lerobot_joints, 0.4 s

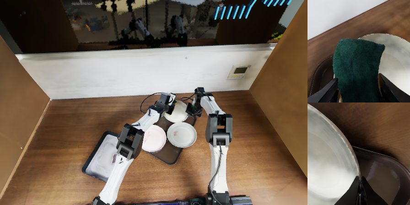R joints -4 140 119 -57 -14 22, 527 -247 35, 21 22 -95, -37 -88 -29, 3. L joints -33 147 125 -16 1 3, 577 -119 85, 65 -43 -62, -56 -83 -2, 47. Camera -69 26 889, 65 -3 -76, -6 -100 -1
{"right_j1.pos": -4.3, "right_j2.pos": 140.1, "right_j3.pos": 118.7, "right_j4.pos": -57.2, "right_j5.pos": -13.9, "right_j6.pos": 21.9, "right_grip.pos": 3, "left_j1.pos": -32.7, "left_j2.pos": 147.0, "left_j3.pos": 125.4, "left_j4.pos": -16.0, "left_j5.pos": 0.8, "left_j6.pos": 2.8, "left_grip.pos": 51}

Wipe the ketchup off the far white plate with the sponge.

{"right_j1.pos": -4.3, "right_j2.pos": 140.1, "right_j3.pos": 118.7, "right_j4.pos": -57.2, "right_j5.pos": -13.9, "right_j6.pos": 21.9, "right_grip.pos": 0, "left_j1.pos": -35.7, "left_j2.pos": 153.4, "left_j3.pos": 127.8, "left_j4.pos": -12.2, "left_j5.pos": -1.4, "left_j6.pos": 1.1, "left_grip.pos": 5}
